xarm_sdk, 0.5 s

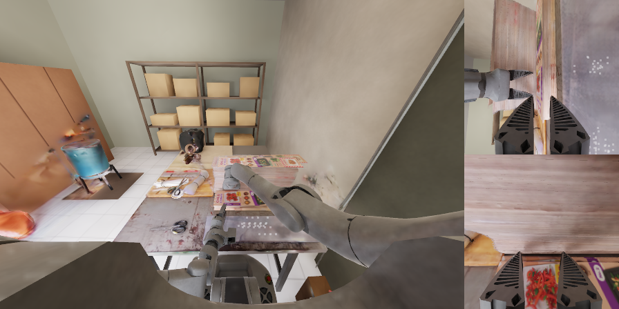R 466 14 77, 60 -1 -80, -1 -100 0, 99. L 296 56 61, 95 -18 -24, -24 0 -97, 41. Base. Camera -237 23 718, 88 -1 -47, -1 -100 1
right.set_servo_cartesian([465.7, 13.9, 76.6, 179.7, -36.9, -0.2])
right.set_gripper_position(698)
left.set_servo_cartesian([296.2, 56.0, 60.8, -103.8, -2.2, -100.1])
left.set_gripper_position(292)
base.move(0.0, 0.0, 0.0)

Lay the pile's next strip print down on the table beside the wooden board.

right.set_servo_cartesian([463.2, 13.9, 73.2, 179.6, -36.4, 0.0])
right.set_gripper_position(708)
left.set_servo_cartesian([296.7, 55.4, 58.4, -103.8, -2.3, -100.0])
